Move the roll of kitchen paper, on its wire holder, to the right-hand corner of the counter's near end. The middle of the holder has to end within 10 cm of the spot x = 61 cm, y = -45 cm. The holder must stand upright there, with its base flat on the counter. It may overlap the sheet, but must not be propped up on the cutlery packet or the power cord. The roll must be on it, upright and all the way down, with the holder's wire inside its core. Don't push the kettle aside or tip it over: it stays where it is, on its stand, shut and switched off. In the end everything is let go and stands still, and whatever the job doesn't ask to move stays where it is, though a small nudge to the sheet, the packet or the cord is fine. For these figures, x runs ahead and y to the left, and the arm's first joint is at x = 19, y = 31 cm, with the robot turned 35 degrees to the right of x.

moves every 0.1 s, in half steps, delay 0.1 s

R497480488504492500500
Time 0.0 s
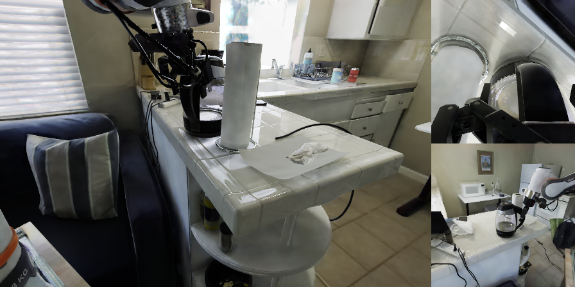C525 R486533398512597523410501544088e417440285

R494458478506484502500
R489422463512470501500
R484392447516460503500
R483370439520454504500
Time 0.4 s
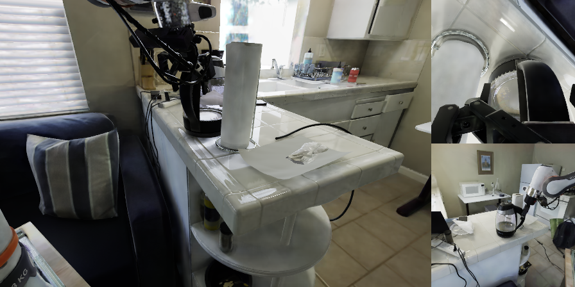C525 R487529397511596526407501537088e416441281

R483360439523450506500
R494358446525448506488
R503360458525446506488
R526368474522444504479
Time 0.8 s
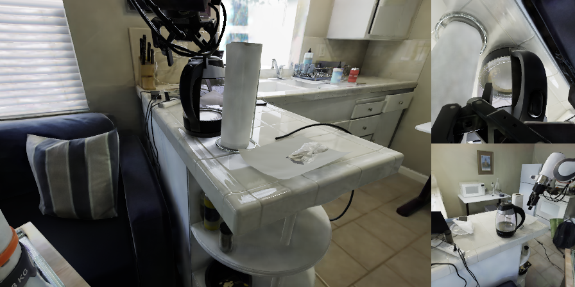C525 R487510388502593537401497515081e414444267

R543376489522444504488
R563400505520448504478
R576422518516452505487
R576444526512460503489
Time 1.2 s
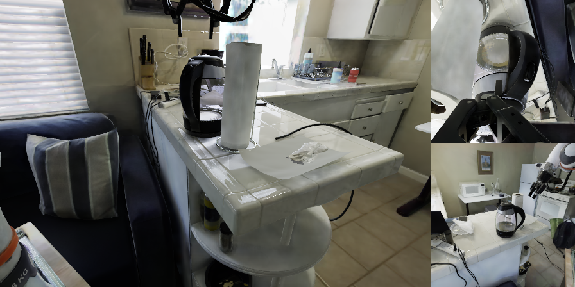C525 R493493385490588547401495489060e419445263

R583462536512460503500
R583472540512460501500
R577478536510462501500
R573482533510464501500
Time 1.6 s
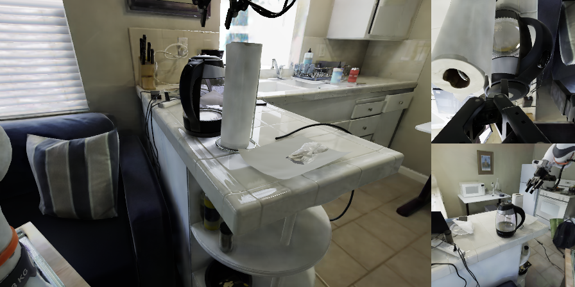C525 R504489387480583551405495470053e429443271

R562484529510466499500
R554486526508470499500
R546486523508474499500
R533486517504480498500
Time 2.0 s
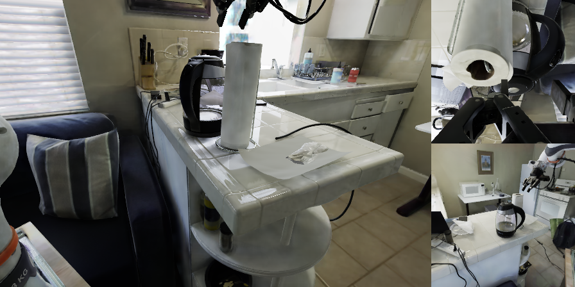C525 R512488390471580552410496456053e435441282

R529488516506482498500
R525488514506480500500
R525488512508478499500
R527490510508478499500
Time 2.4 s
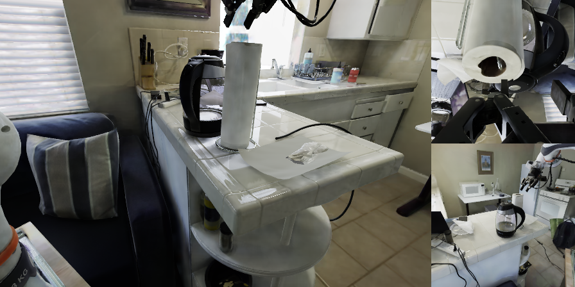C525 R515488392466579552415498448053e438441290

R527490512508478497500
R523490512504482498500
R517492511502488498500
R513492509500492498500
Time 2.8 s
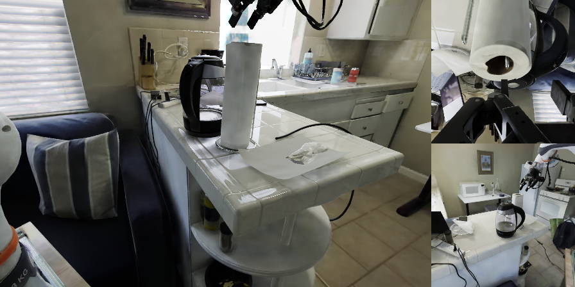C525 R517488392462576552419499441053e439441297

R508490505
R506488502
R506486500
R506488500
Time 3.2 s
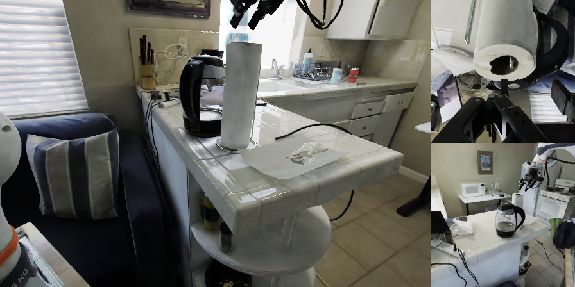C525 R518488394461577550421499439053e440441301

R504494500
hold
hold
hold
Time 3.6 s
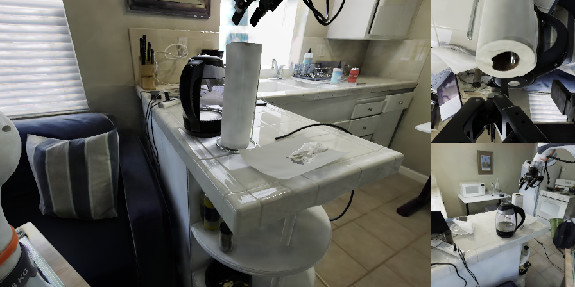C525 R519486394460577550421500438053e440442302

hold
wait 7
R491516513
R486532523
R484550527502498500500
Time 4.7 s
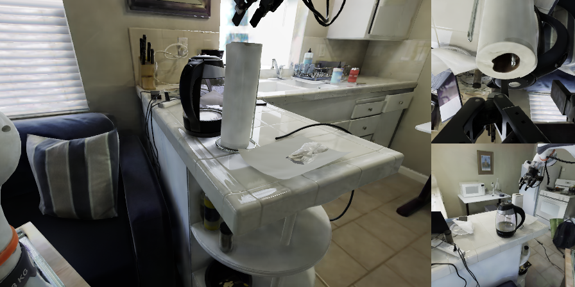C525 R519487394461577550421500439053e440442303

R486562529
R492562523
R495556518
R497544514
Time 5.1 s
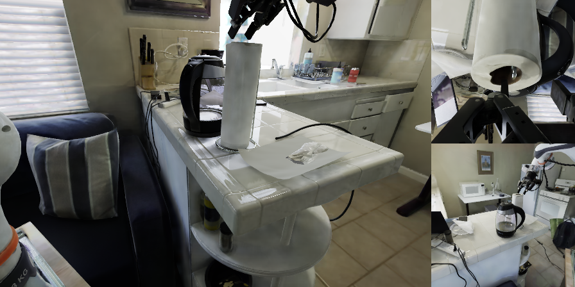C525 R517493396459577549422499437053e440442304

R497534514
R497526512
R497522512
R497520512
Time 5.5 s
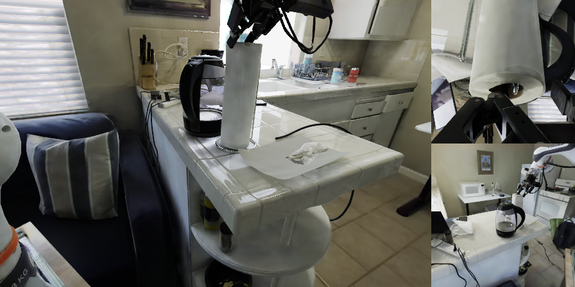C525 R516499397459577549422498437053e440442304

R497516512
R499514512502502498460
R499512510502502498460
R499510510502502496460
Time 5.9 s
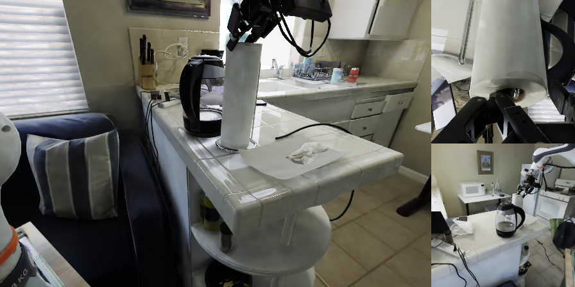C525 R516500397459576549422498437050e440442304

R499510510502502496460
R499510508502500498469
R496512506500500498474
R496512506500500498474
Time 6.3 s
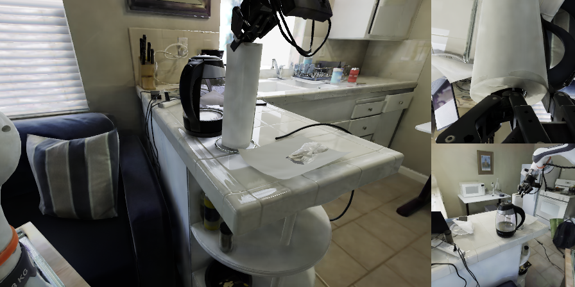C525 R517500397459576550422499438027e440442304

R496510506500500498474
R496510506
R496512504
R496512504
R496510502
R498502500
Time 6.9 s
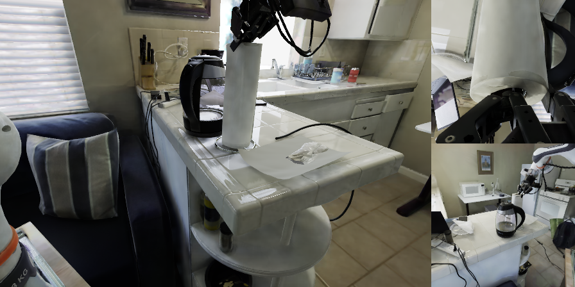C525 R516500398460576550422500438027e440442304

R498494500496500502490
R500478496494500504490
R504464494494500506490
R505446490492500507490
R511428487492500507490
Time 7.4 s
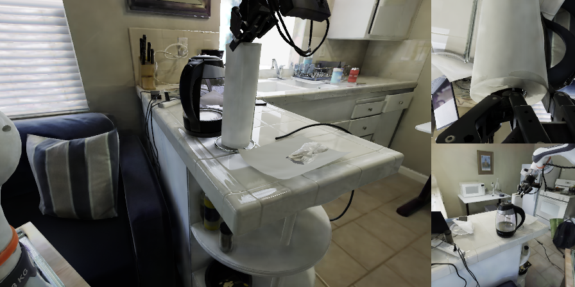C525 R516500398459576550422499437027e440442304

R517420485494502504490
R519418485496502504490
R515432487
R511446491
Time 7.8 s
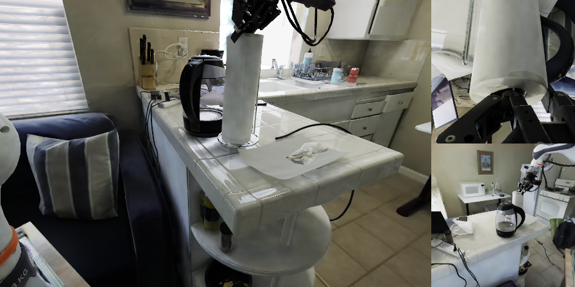C525 R517494397458577548423497437026e441442306

R510456493
R506462496
R506462496
R506462496
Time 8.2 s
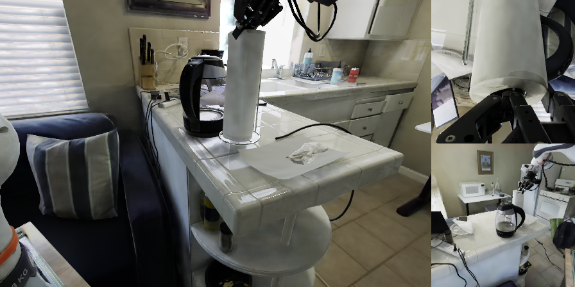C525 R517493396458577548423497437026e441442307

R506462496
R504470496
R502480498
R500492500
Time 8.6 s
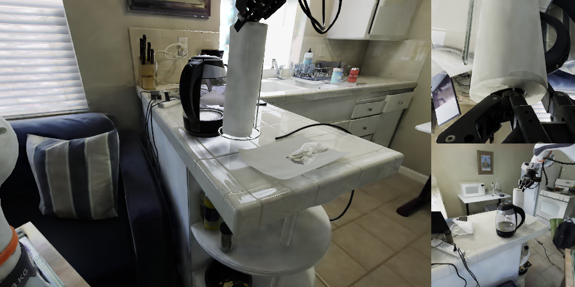C525 R518489396457577548422495438026e442443308

hold
R498504500
R498504500
hold
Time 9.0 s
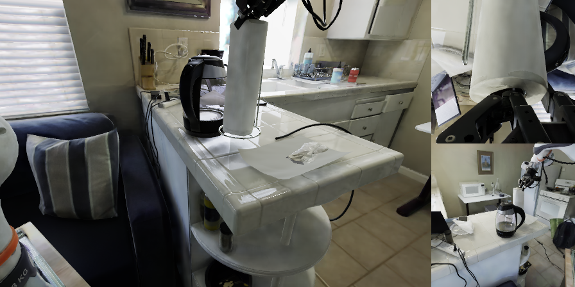C525 R518488396457577547422495437026e442443309

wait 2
R512500501502508500490
R524500504502516500490
R549500508502528500490
R567500513502536500490
R586502517502544498490
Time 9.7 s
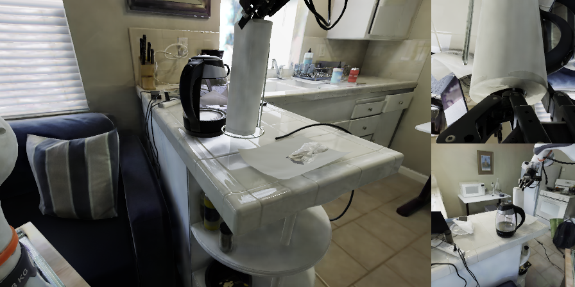C525 R522488396460577551418495444026e442443309

R598504521500550498490
R576506518500538498490
R578504518500540498490
R586500519500544498490
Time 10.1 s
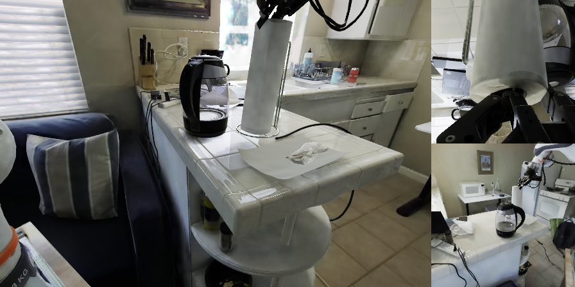C525 R533488398471576558408494462026e443443310

R572500519500536498490
R580498518498538496490
R590498519498544496490
R577498516498536496490
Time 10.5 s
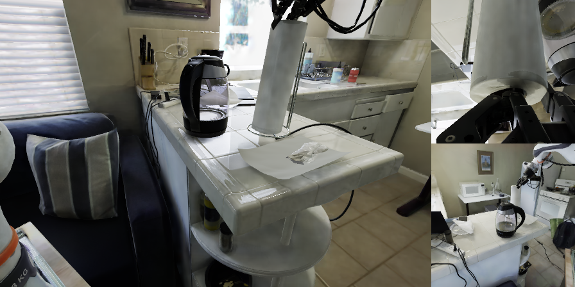C525 R543488399482576563402494480026e444444312

R586498517498540496490
R594498517498544496490
R579496514498536496490
R587498515498538494490
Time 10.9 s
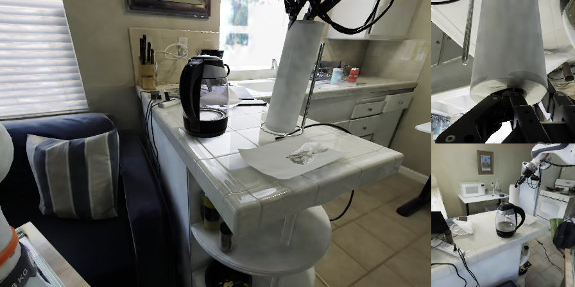C525 R553487401493576565400493497026e445445315

R594496517498542496490
R581496514498536494490
R589498515496540494490
R598498517496544494490
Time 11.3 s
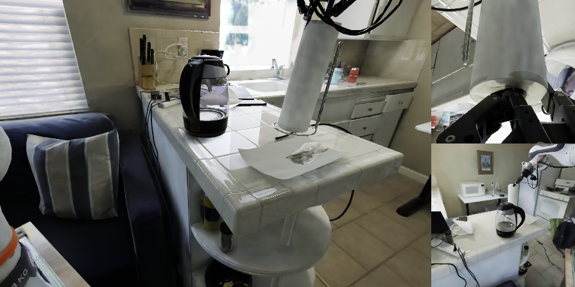C525 R564487403506576565402493517026e447447320

R583498514498538494490
R591498513496540494490
R599498512496544494490
R587494511498536494490
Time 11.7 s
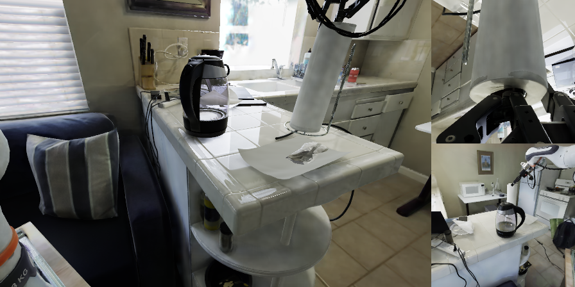C525 R575488405517576562407492536026e449450326

R595494513495540492490
R603494512495544492490
R589494511495538492490
R597496513495540492490
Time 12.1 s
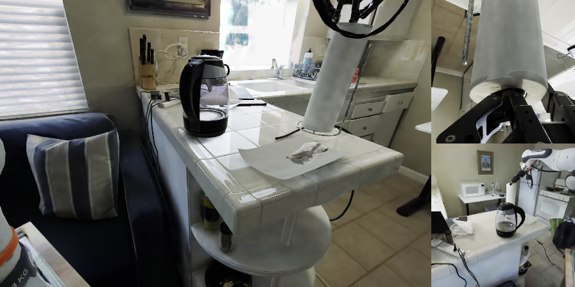C525 R585488406528577557416492553026e453455331

R603498512495544492490
R587496509497534492490
R589502509495534490490
R591506509495536490490
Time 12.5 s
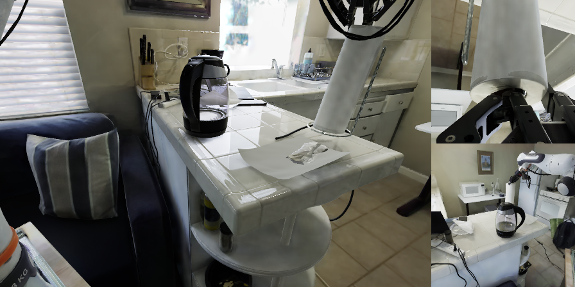C525 R596489407537578551427491567026e459462337

R591512509497530490490
R585518508495522490490
R573518506497514490490
R557520506497508490490
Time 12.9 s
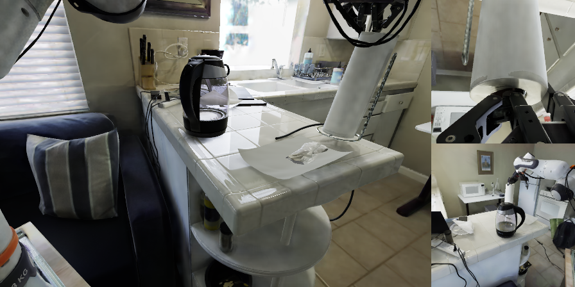C525 R604492408543578545435492576026e465468340

R540516505499504490490
R531510506499502490490
R522504504501502490490
R518496505501500490490
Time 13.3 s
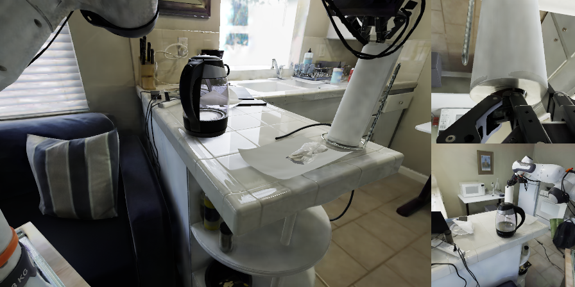C525 R609499408544579543438493578026e469473341

R518496501501500490490
R516500499499500492490
R516504497499500492490
R514510497499500492490
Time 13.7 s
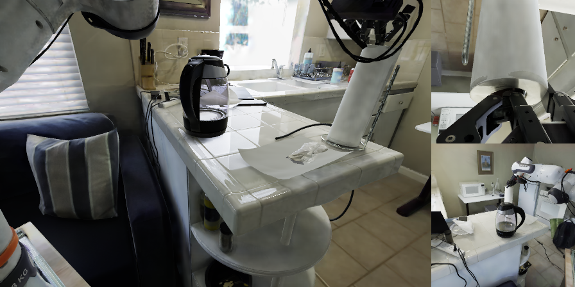C525 R609499409545578543438493578026e469474342

R514510495499500492490
R514508495499500492490
R512508495499500492490
R510508495498498494490
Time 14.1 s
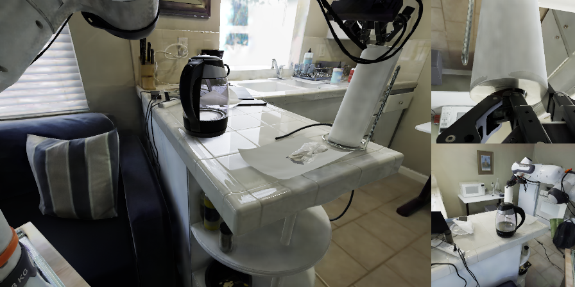C525 R610500409546578543438493578026e469474342

R510508495498498494490
R508508495498498494490
R508508493498498494490
R506508494
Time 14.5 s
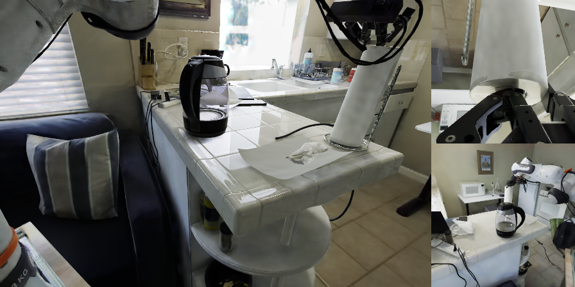C525 R611500409547577543438494578026e469474342

R502506494
R500506494
R498504494498500500525
R498504494498500500525
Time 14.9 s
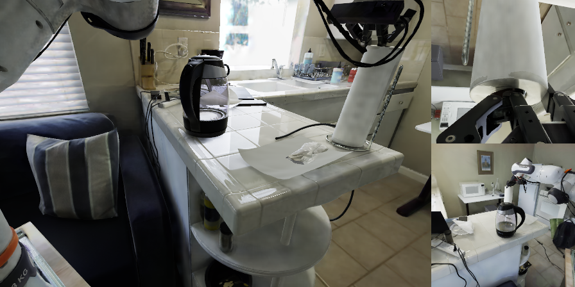C525 R612500409548576544438495578026e469474342

R498502494498500500525
R496496498498500502517
R492480497500500502508
R490464497
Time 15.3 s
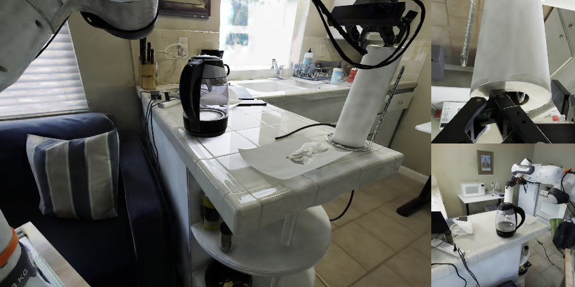C525 R612501408548577542437496578051e469474342

R481440489
R471420482
R449408468
R432402455502502506500
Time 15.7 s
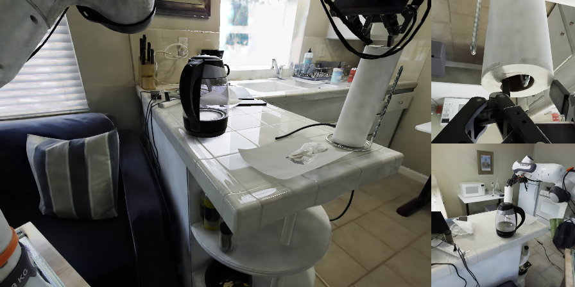C525 R611494406550576543437498578050e467471340

R439430465503502508500
R450462478503502510500
R467490488501502510500
R481504493500504506500
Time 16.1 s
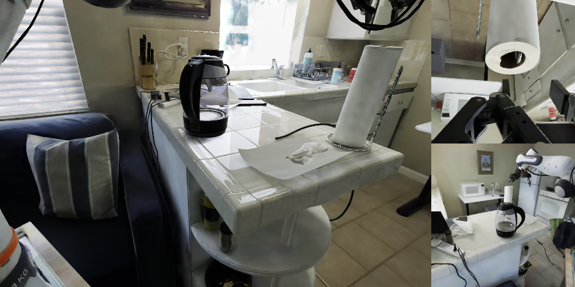C525 R605483402549575544436497577050e462464337

R488506497498504506500
R490500497
R492492499
R494492498
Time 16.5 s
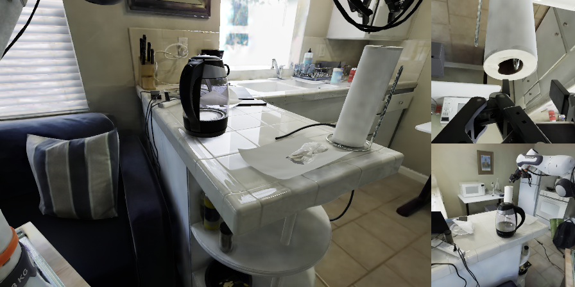C525 R604484401548576543437496577050e461463337

R498494498
R498496500
hold
hold
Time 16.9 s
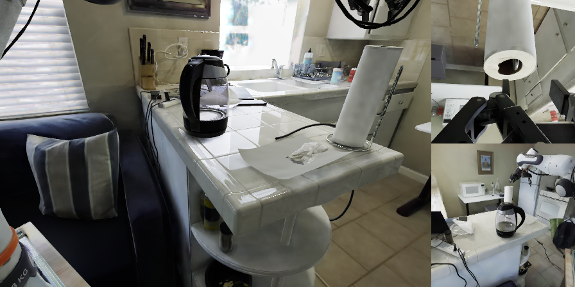C525 R603484401548577543438495578050e461463337

hold
hold
hold
hold
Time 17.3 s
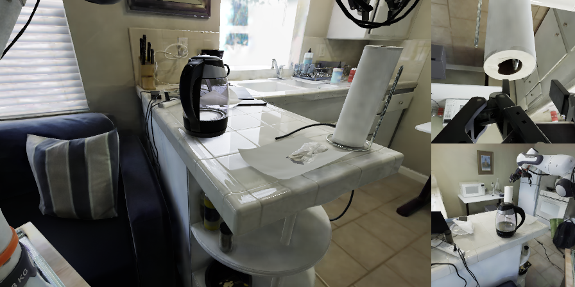C525 R603484401548577542438495578050e461463337

hold
hold
hold
hold
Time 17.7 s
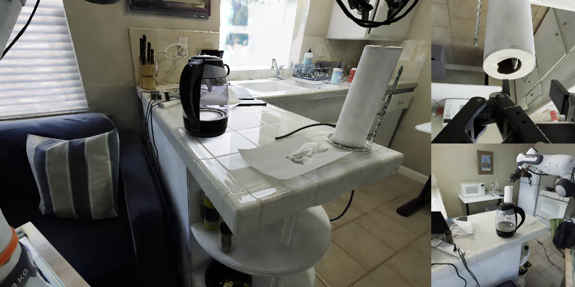C525 R603483401548577543438495578050e461463337

hold
hold
hold
hold
